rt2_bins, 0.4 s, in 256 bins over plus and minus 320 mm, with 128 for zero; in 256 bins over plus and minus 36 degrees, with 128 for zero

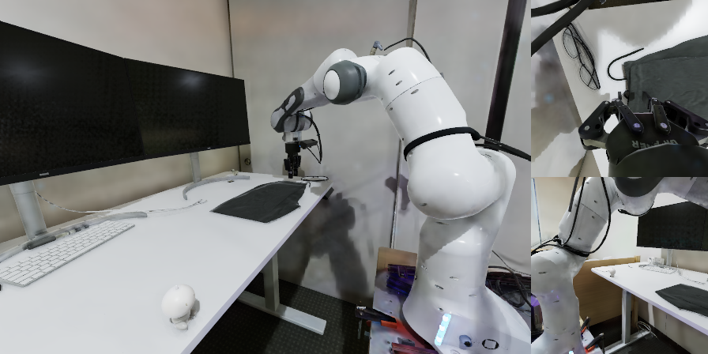R 532 -462 47, -1 0 -100, 9 100 0, 50. Camera 133 525 300, 48 -84 -24, -87 -48 -4

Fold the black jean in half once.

0 121 128 159 127 128 129 0
